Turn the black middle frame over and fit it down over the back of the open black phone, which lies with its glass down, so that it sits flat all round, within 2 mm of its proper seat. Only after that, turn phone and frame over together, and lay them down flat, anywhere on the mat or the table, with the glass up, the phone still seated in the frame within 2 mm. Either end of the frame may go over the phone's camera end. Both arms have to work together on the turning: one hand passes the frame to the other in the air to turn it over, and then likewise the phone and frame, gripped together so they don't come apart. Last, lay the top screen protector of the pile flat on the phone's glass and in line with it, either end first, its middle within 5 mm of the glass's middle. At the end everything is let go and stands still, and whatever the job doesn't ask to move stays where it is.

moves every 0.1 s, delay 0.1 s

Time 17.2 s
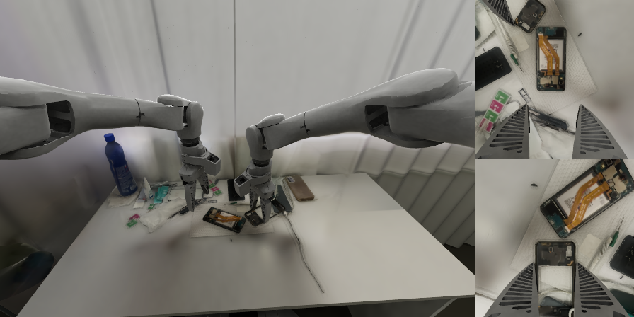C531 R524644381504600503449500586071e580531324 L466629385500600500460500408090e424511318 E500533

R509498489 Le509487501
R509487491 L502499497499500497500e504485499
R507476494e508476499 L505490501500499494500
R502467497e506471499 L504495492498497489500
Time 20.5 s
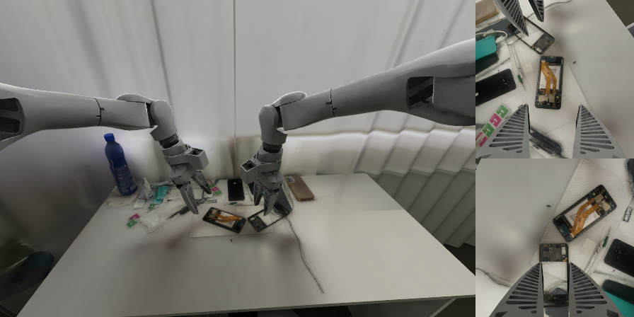C531 R525630374496600499450499587053e590521322 L471625379531595495466507406090e412509311 E500533

R502502504
R502502504501500498527
R503504503501500497527
R504506503501500496515
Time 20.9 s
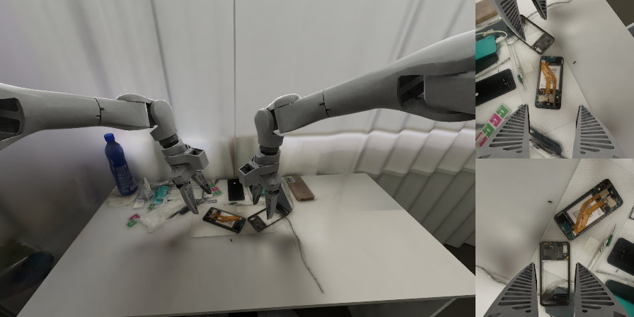C531 R525631375500600500449500586079e587519322 L471625379531595495466507406090e412509311 E500533

R505506502501500496500
R505505501e494495502
R504503500e497495501
R500499503
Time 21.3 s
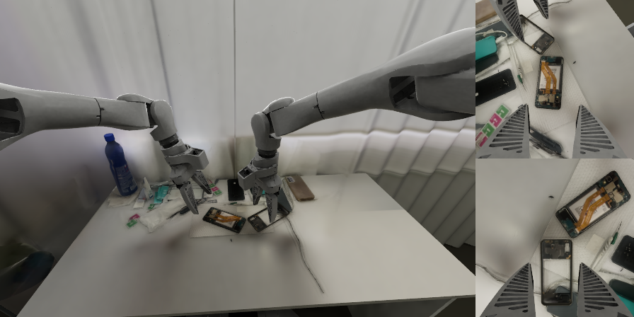C531 R527633375503600500449501586087e584519323 L471625379531595495466507406090e412509311 E500533

R500500502
hold
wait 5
R501506500
R501512500
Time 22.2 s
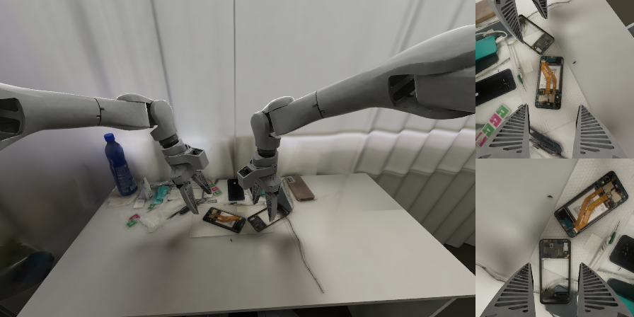C531 R526633376503600501449501586087e584518323 L471625379531595495466507406090e412509311 E500533

R500516499500499500496
R500516498
R500515498
R500512498
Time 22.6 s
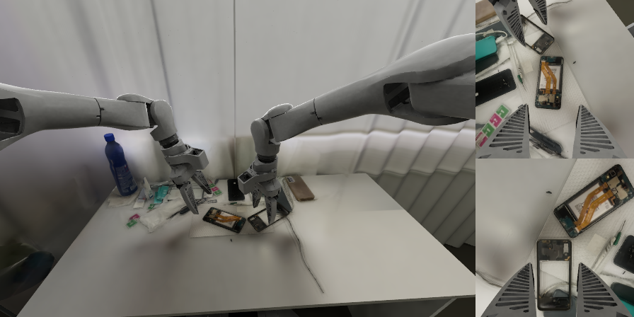C531 R527638376503600502448500586083e583521323 L471625379531595495466507406090e412509311 E500533

R500507498
R500506499
R500507499
R500507498
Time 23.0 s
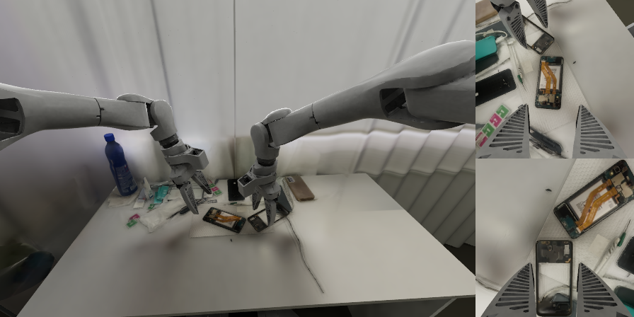C531 R526641376503600502448500586083e583523324 L471625379531595495466507406090e412509311 E500533

R500507498
R501507499
R501507499
R500505499
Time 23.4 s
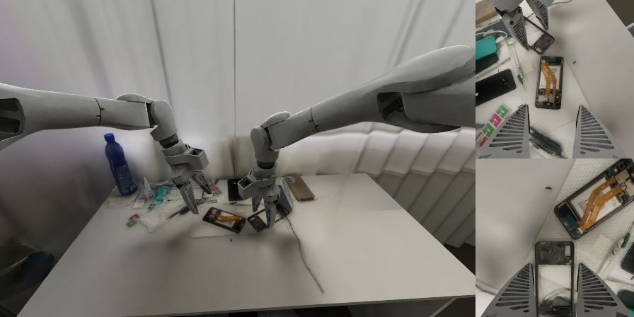C531 R527643376503600502448500586083e583524324 L471625379531595495466507406090e412509311 E500533

R500503499
hold
R500501499500500500495
R500501499500500500495
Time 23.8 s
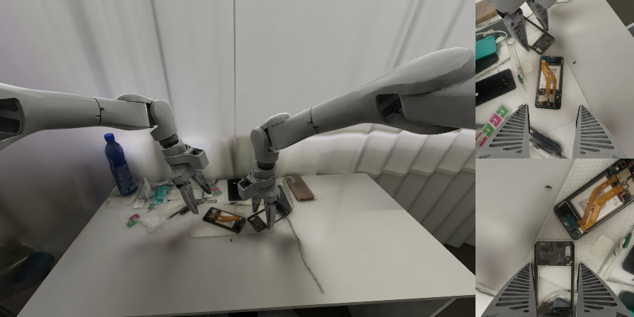C531 R526644376503600502448500586082e583524324 L471625379531595495466507406090e412509311 E500533

R501501498500500500490
R501501499500501500490
R501500500500501500490
R500500500500500500490
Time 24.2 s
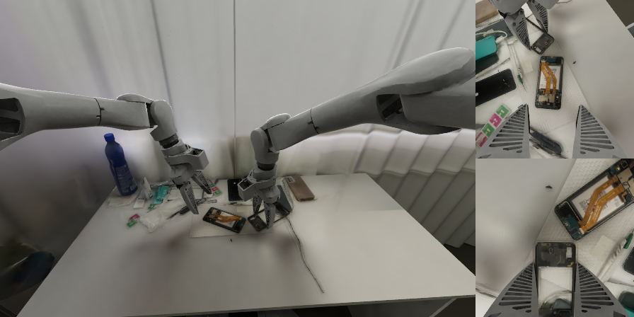C531 R527644376503600502448500586072e583524324 L471625379531595495466507406090e412509311 E500533

R500500500500500500495
R500500500500500500495
R500500500500500500495
R500500500500500500505
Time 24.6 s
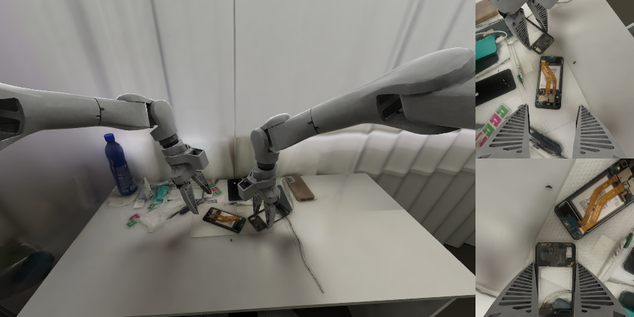C531 R527644376503600502448500586071e583524324 L471625379531595495466507406090e412509311 E500533

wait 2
R500491500 L502499498499499498500
R500483500 L503498496498498495500
R498471499 L504498494498498492500
R496463497 L504498492498497489500
R496471499 L502499494498498492500
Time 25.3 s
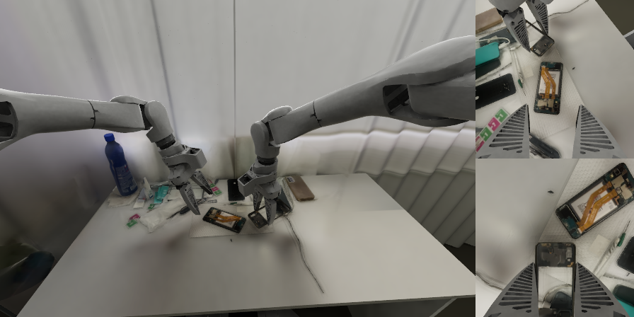C531 R526637375504600502448501586071e584521323 L473624377539592494469508405090e409510310 E500533

R495480498498502507500 L502499493498498492500e493503496
R493484494496504514500 L505497491497497489500e492504495
R493485493495505518500 L504495493497497487500
R493486493495505519500 L503495493497497487500
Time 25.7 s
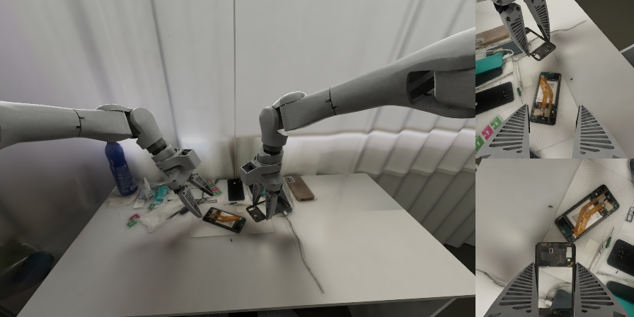C531 R524629373492600498452498587071e591518321 L476622373552585493473509404090e405512307 E500533

R492489492495505519500 L503498490497497488500
R491490490495505519500 L503498488497497488500
R490490489495505519500 L504498489497497488500
R490490489495505519500 L503498490497496487500
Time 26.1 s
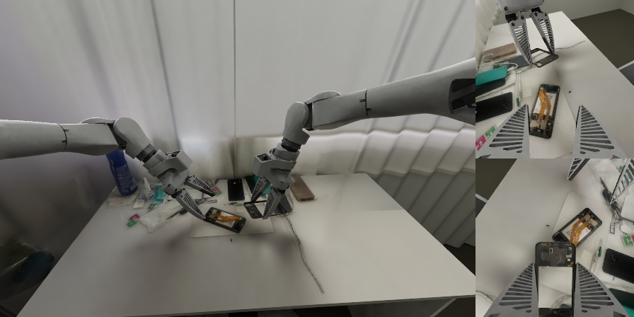C531 R521624370466594492459492591071e604522314 L478620369567574492478510403090e401518304 E500533

R490490489495505519500 L504498490496496487500
R491490489495504519500 L503499490496497488500
R491490490495505519500 L503499489497497488500
R491490491495505519500 L503499488497497488500
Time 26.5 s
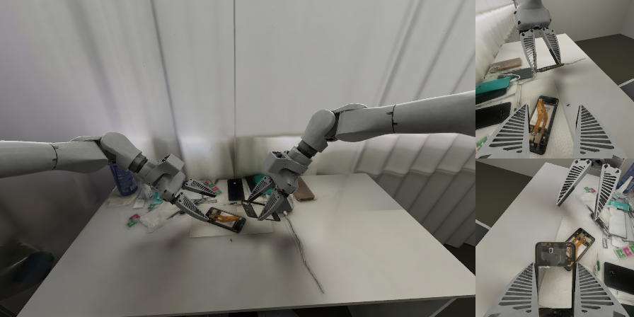C531 R516620365442581489467490594071e613529307 L481618366580560493484509402090e399524302 E500533

R491490490495505519500 L503499488496497488500
R492491490495505519500e512528481 L504499488496497488500
R492491490495505519500e509528481 L504500488496497488500
R494495487494505518500 L504500488497498487500
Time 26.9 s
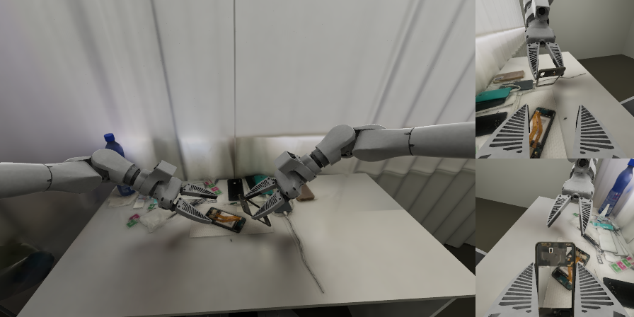C531 R512615362422562489477489597071e618538300 L484616362590544495490508401090e397531300 E500533

R493493488494505518500 L504500487497498487500
R492491489495505519500 L505501486496498488500
R492492488495504519500 L505500486496498488500
R492492488495504519500 L506500487496498488500
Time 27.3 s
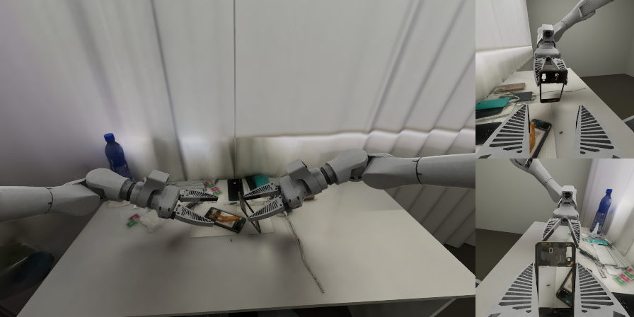C531 R509611358408539491487492599071e620547294 L485613358596527497496505400090e398539299 E500533

R492493489495504517500 L506501487497498489500
R493495489496503514500 L505501488497498491500
R494495491497502511500 L504501490498499492500
R496497494498501507500 L502501494499500495500
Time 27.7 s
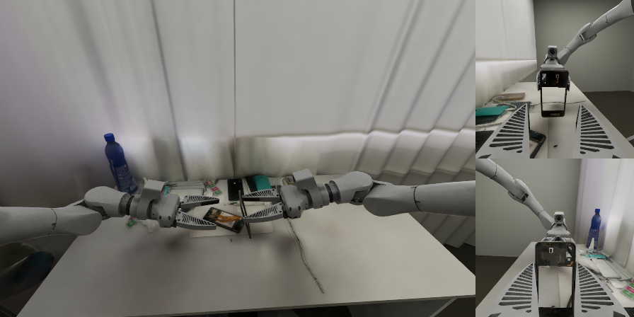C531 R506608355402517494494496600071e619556290 L487612355599512500500502400090e399547297 E500533

R496497496499501506500e497512494 L502503494499500497500
R496495497499501506500 L502500495499499496500
R497498494498501506500 L503500495498500496500
R497497495498501506500 L503500494498500496500
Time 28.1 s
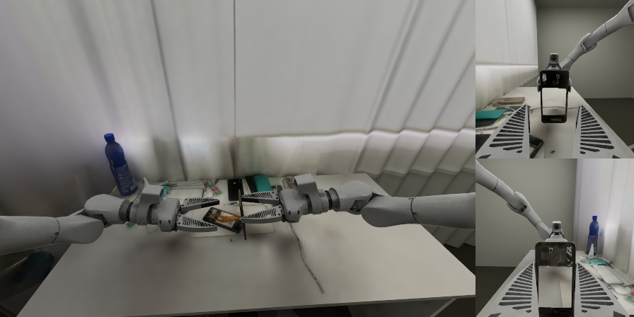C531 R505606353400509496496498600071e618560289 L488612353600506501501501400090e400550297 E500533

R496496496499501507500 L503500495499500496500
R496496495499501507500 L502500494499500496500
R497497496499501504500 L502501496
R499498498 L501502498
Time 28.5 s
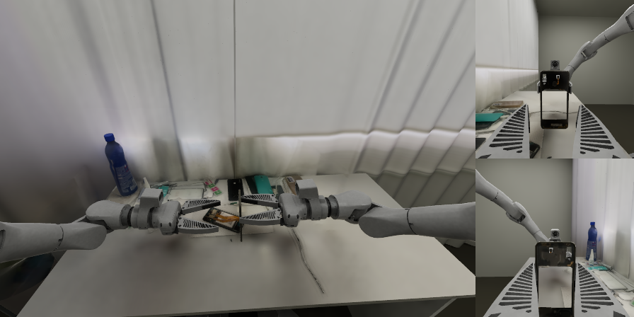C531 R504605352400501498498500600071e617564287 L489611352600501502502499400090e401553297 E500533

R500498500
hold
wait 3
L507500499
L514501499
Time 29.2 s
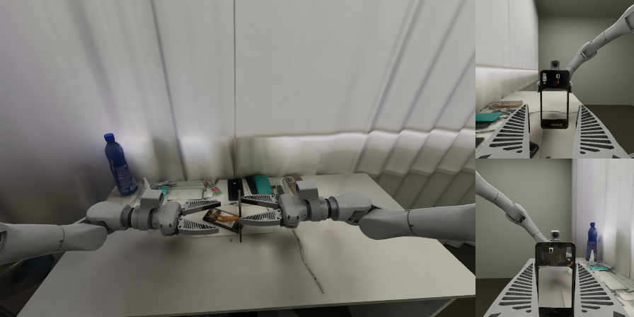C531 R504605352400500498498500600071e617564287 L489612352600500502502499400090e402554297 E500533

L521501499
L522500499
L521500499499500499500
L515500499
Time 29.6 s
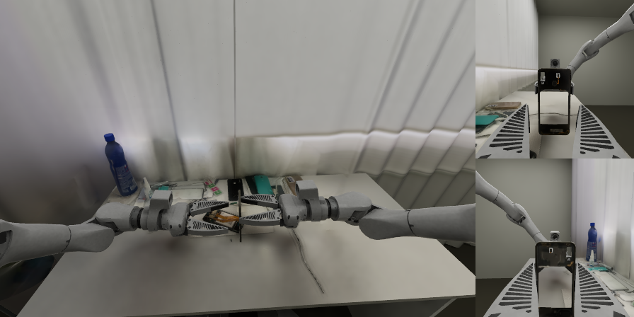C531 R504605352400500498498500600071e617564287 L496612352600500502502499400090e403554297 E500533

L513501498
L511502499
L510501500
L506501499
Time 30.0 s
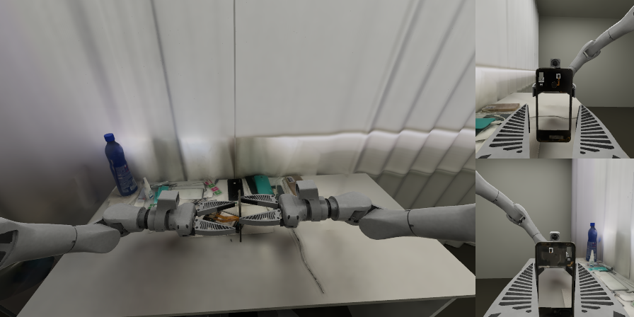C531 R504605352400500498498500600071e617564287 L501612352600499502502499400090e404554298 E500533

L505501499
L506501500
L507501500
L507501499
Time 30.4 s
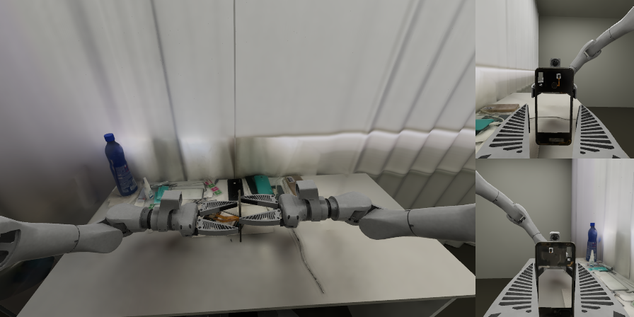C531 R504605352400500498498500600071e617564287 L503612352600499502502499400090e404554299 E500533

L506501499
L505500499
L503500500
hold
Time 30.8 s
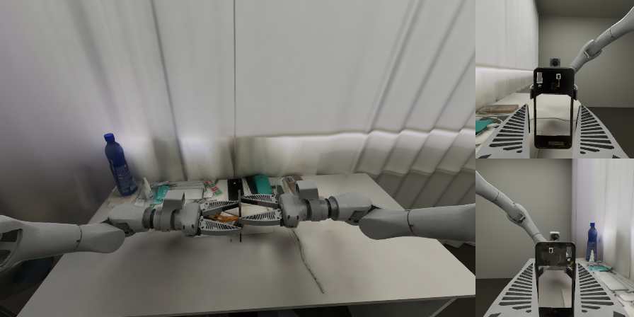C531 R504605352400500498498500600071e617564287 L505612352600499502502499400090e404554299 E500533

L501501500500500501495
L501501500500500501495
L500501500500500501490
L499501500500500500490
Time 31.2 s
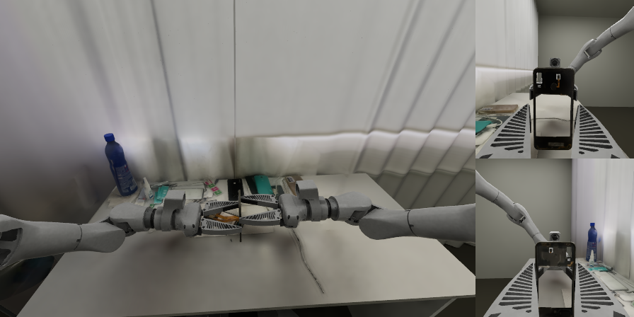C531 R504605352400500498498500600071e617564287 L505612352600500502502499400083e404554299 E500533

L500501500500500500490
L500501500500500500490
L500500500500500500490
L500500500500500500490
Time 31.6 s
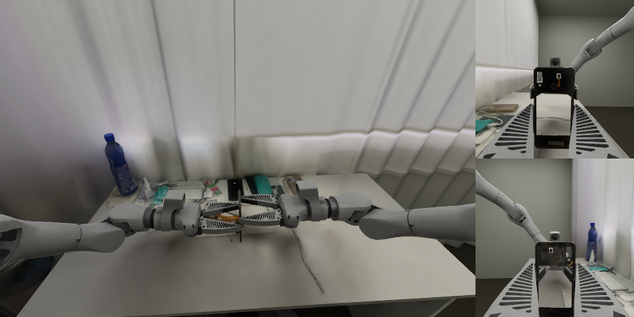C531 R504605352400500498498500600071e617564287 L505612352600500502502499400072e404554299 E500533

L500500500500500500495
L500500500500500500495
L500500500500500500495
L500500500500500500505
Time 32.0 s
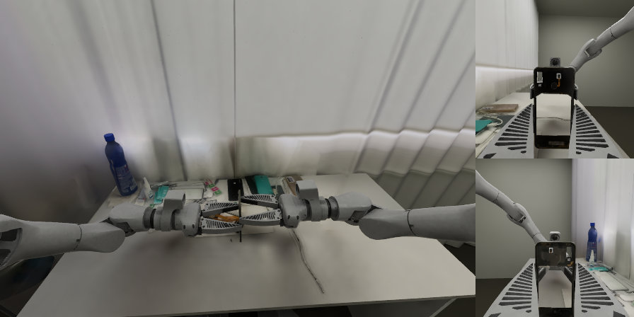C531 R504605352400500498498500600071e617564287 L505612352600500502502499400071e404554299 E500533

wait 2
R500500501500500500524
R500500501500500500524
R500500500500500500516
hold
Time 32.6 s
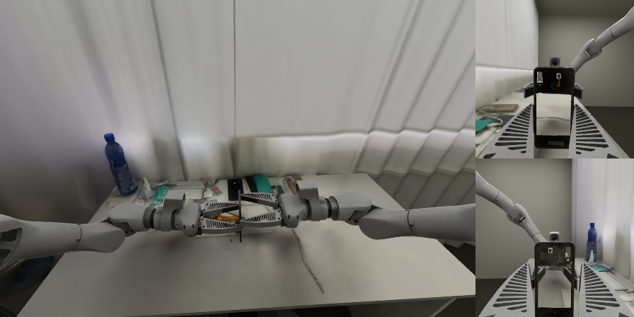C531 R504605352400500498498500600092e617564287 L505612352600500502502499400071e404554299 E500533

hold
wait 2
R506500500
R513500500
R525501501 L499502502501501504500
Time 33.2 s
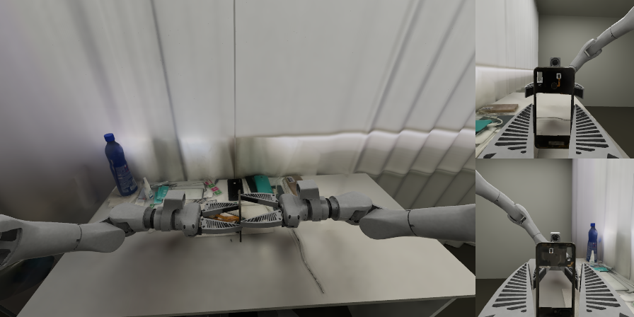C531 R505604351400500498498500600093e618564287 L505612352600500502502499400071e404553299 E500533

R532502501 L498503504501502508500
R535503501 L495503511503503513500
R535504500 L494504514504503517500
R530505499503502498500 L493503518505503518500
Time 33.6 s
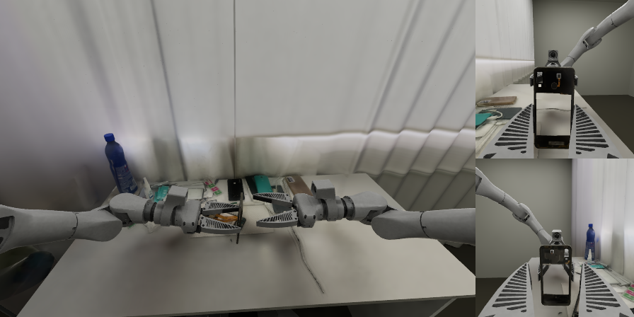C531 R517604352400499498498500600093e619563284 L504616352599514498498500400071e402547300 E500533

R525506499506503496500 L493502518505504518500
R522506498508504495505 L493503517505504519500
R520506497509504495505 L494503516505503519500
R519507496509504495505 L494502517505503518500
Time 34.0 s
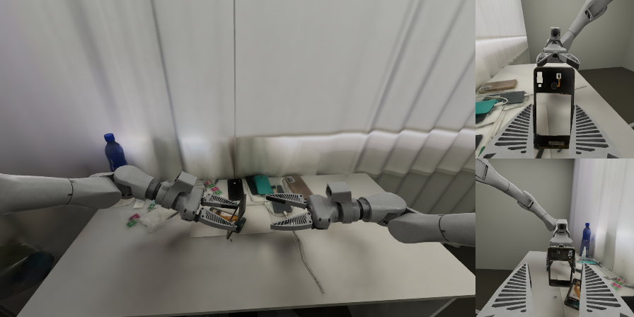C531 R526606351400504502501491600096e623561280 L502619357591540493491504401071e400534302 E500533

R518507496509505495500 L494502516505504518500
R519508495509505495500 L495503515505504519500
R519507494509505496500 L496503515505504519500e507478507
R519508494509504496505 L496502515505504518500e510481508
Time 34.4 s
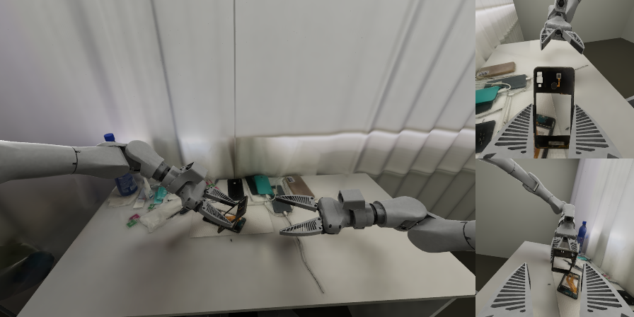C531 R533609350401510509507477597098e626559275 L498622363577563492484507402071e402522305 E500533

R518508494509504495505 L496506511504504518500
R519508496509505495505 L495506511504505519500
R519507496509505495500e506499481 L496504512505505519500
R519507495509505495500e505500481 L496504512505505519500
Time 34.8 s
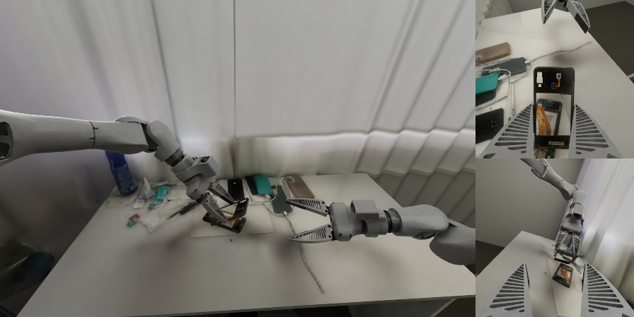C531 R540611349402514516510463592103e629557269 L495625368557582492476508403071e408515309 E500533

R520513490507505495500 L496504511504505519500
R519510492508505495500 L496504511504505519500
R519507495509505495500 L496505512505504519500
R519507495509504496506 L497506510505504519500
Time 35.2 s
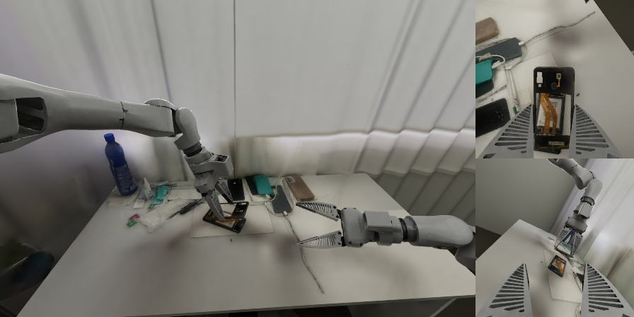C531 R547614346405518525513451586103e631556263 L493628372533594494469506405071e420508315 E500533

R519508495509504496506 L497506508504505520500
R518509495508505495505 L497511508503504516500
R516508495507504496500 L499515508503503511500
R513507496505503497500 L497515505502502508500
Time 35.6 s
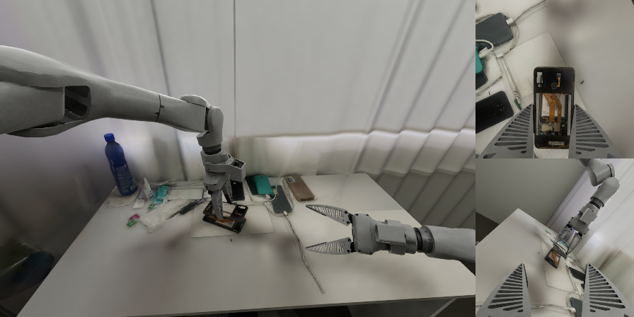C531 R553616345408520532514439578108e632554259 L491632376510599498462502407071e435505320 E500533

R510505497504503498500 L498514501501501505500
R509504497503502498500 L499512500500500504500
R507505497502502498500 L499511500500500503500
R506504499502502498500 L499508500500500503500
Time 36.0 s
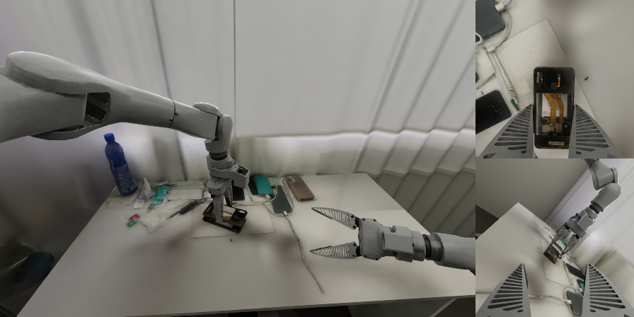C531 R557617344409520536515434574109e633553257 L491637377503600500461501408071e441507322 E500533

R505504499 L498507500500500503500
R505503500501501498500 L499506500
R505503500 L499506499500500502500
R504503500502501499500 L498506499501500502500e510498500
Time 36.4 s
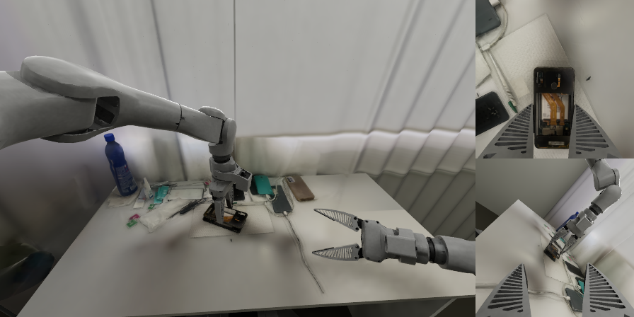C531 R558618343410521538515432572109e634552256 L491639377500600500461500408071e444508322 E500533

R504503500 L498506500501500502500e510497500
R503502500 L501500502
L501499502
hold
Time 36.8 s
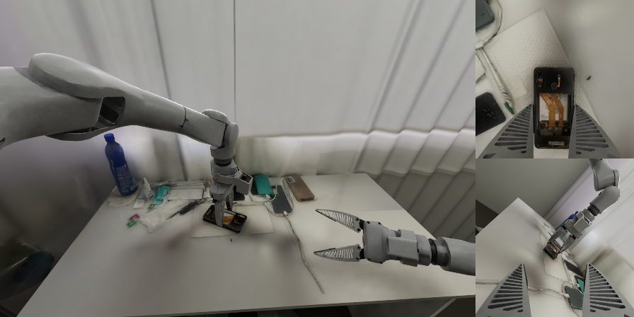C531 R559619343410521539515431571109e634552255 L491641377498600500460500408071e446508322 E500533

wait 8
L499500500
hold
hold
L499501499
hold
hold
Le505497500
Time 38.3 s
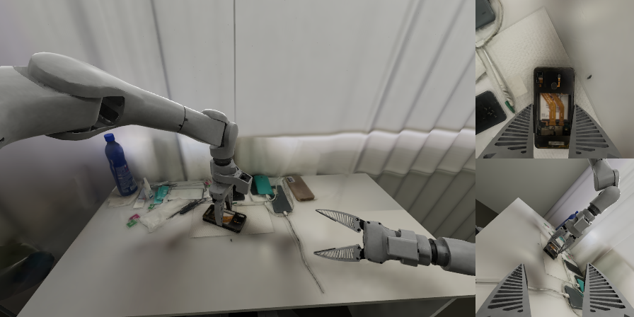C531 R560619343410521539515431571109e634552255 L490641377498600501461500408071e446507322 E500533

L499501500e505497500
L501498503500501499500
hold
hold
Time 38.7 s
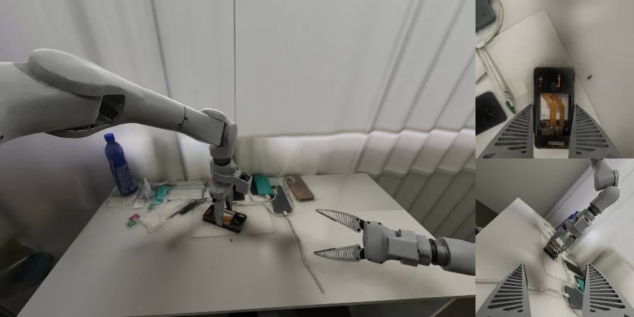C531 R560619343410521539515431571109e634552255 L490641377499600501460500408071e447507322 E500533

L499501499
hold
hold
hold
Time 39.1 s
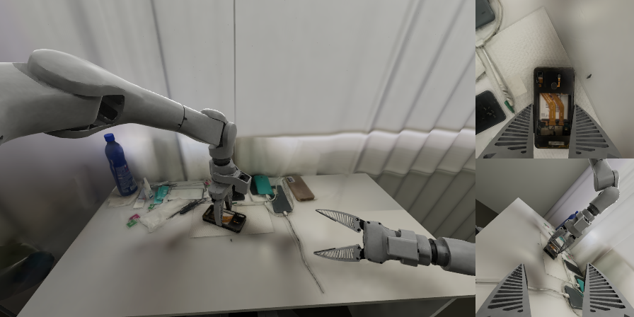C531 R560619343410521539515431571109e634552255 L490641377499600500460500408071e447507322 E500533

hold
L500501500
hold
L500503500
L500504500
L500505500
L500505500
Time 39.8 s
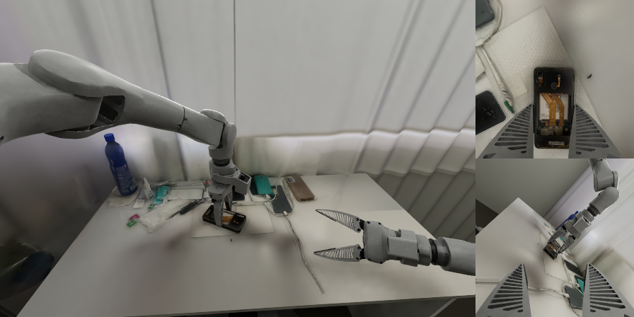C531 R560619343410521539515431571109e634552255 L490642377499600500460500408071e447507322 E500533

L500505499
L500505499
L500506500
L500506500
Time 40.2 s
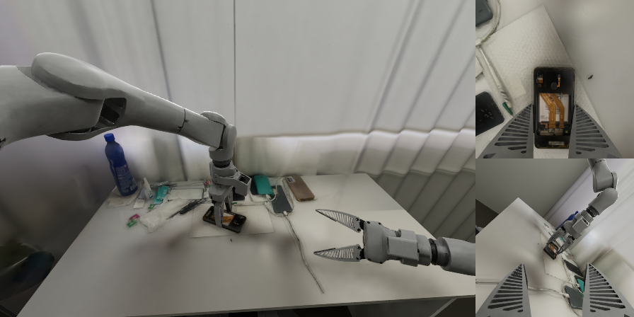C531 R560619343410521539515431571109e634552255 L490643377499600500460500408071e447508322 E500533

L500504500
L499502500
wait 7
L500499500
L499499499500498501500
L499498499500496501500
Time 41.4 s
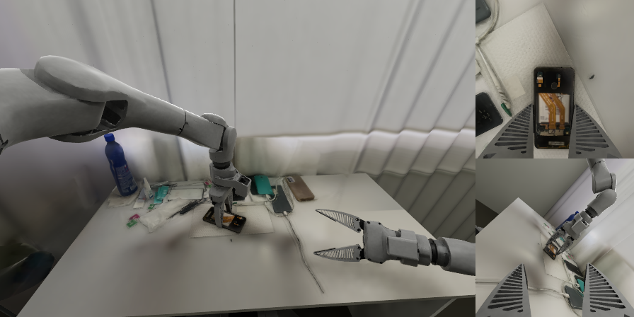C531 R560619343410521539515431571109e634552255 L490644377499600500460500408071e447509323 E500533

L498498498500493500500
L498498498500491500500
L496498498499490500500
L496499498500490500500
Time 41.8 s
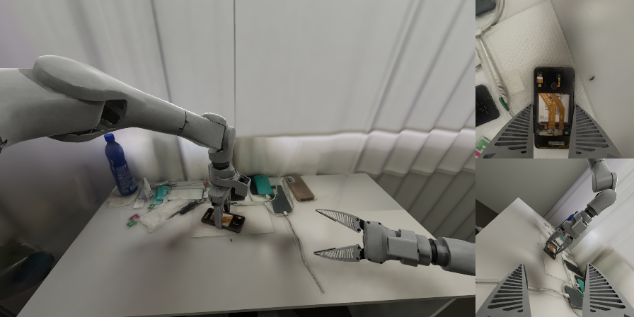C531 R560619343410521539515431571109e634552255 L489644376498600500469499405071e447508323 E500533

L496499499500489499500
L496499498500489499500
L496499498500489500500
L496499497500489500500
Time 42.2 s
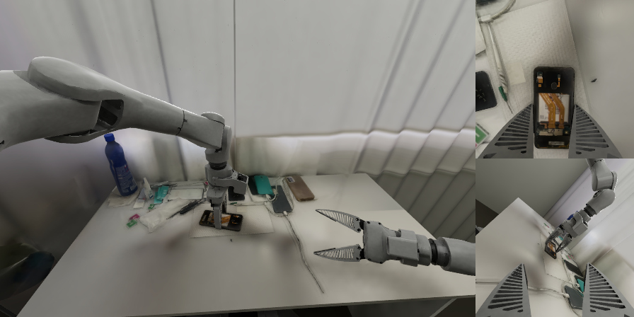C531 R560619343410521539515431571109e634552255 L487644376499600500483500401071e445509323 E500533

L497499497500490500500
L496499497500490500500
L496499497499489500500
L495499497499489500500
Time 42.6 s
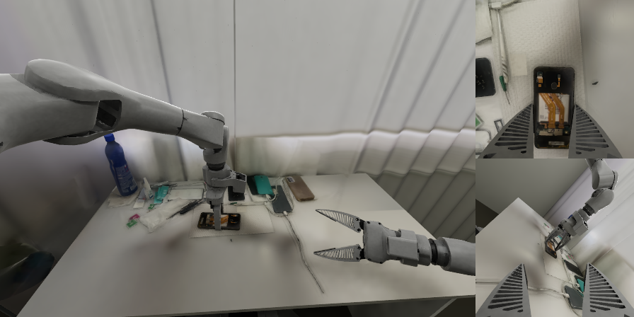C531 R560619343410521539515431571109e634552255 L485644374499600500497500400071e444509322 E500533

L496499498500489500500
L496499498500490500500
L496500496500490500500
L496500496500490500500
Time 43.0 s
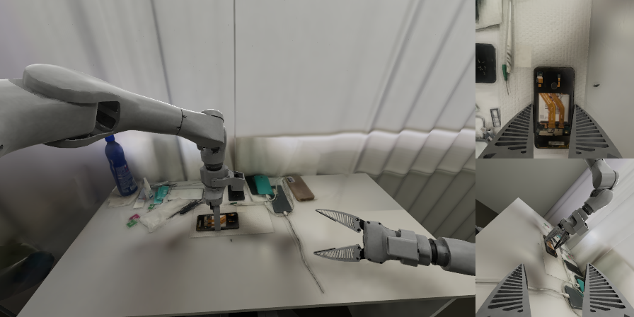C531 R560619343410521539515431571109e634552255 L484644374499600500512500401071e442510323 E500533

L496500496499491500500
L496499497499492500500
L496499498500492500500
L496499498500491500500
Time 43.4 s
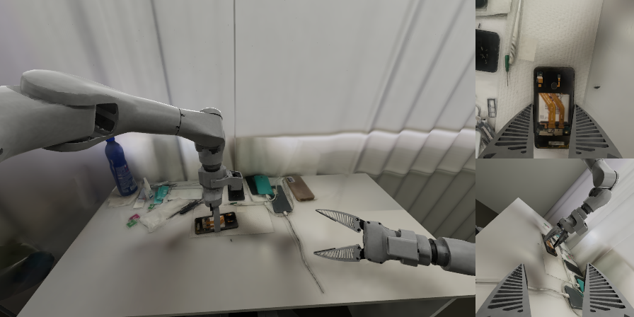C531 R560619343410521539515431571109e634552255 L482644372499600499523500403071e441512322 E500533

L496500496500492500500
L497500497500492500500
L497500496499492500500e500497500
L497500496499493500500e502494500
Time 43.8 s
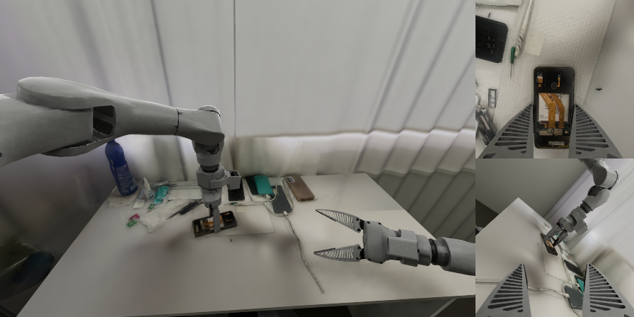C531 R560619343410521539515431571109e634552255 L481644371499600499534500406071e438513322 E500533

L496498499500493500500
L496498499500493500500
L496499498500492500500
L496500497500492500500e502494500
